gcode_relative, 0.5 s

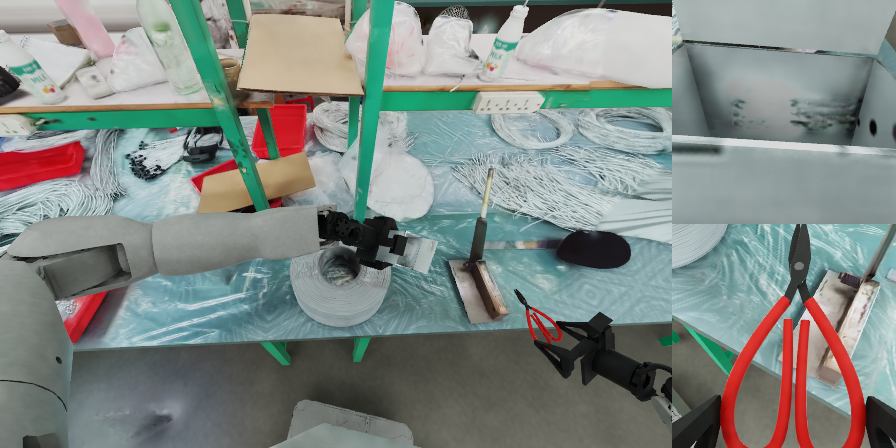R 399 -386 229, 58 51 -64, 67 -74 2, 77. L 531 -1 276, 26 -71 -65, -87 11 -47, 83. Base. Head 12 54. Camera 147 71 886, 57 12 -81, 20 -98 0

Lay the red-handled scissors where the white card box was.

T1 G91 G1 X-7.8 Y-6.9 Z5.5 A2.4 B-0.5 C-1.0 S37.3
T2 G91 G1 X-1.7 Y-49.8 Z-11.2 A-15.2 B4.8 C21.0 S80.4
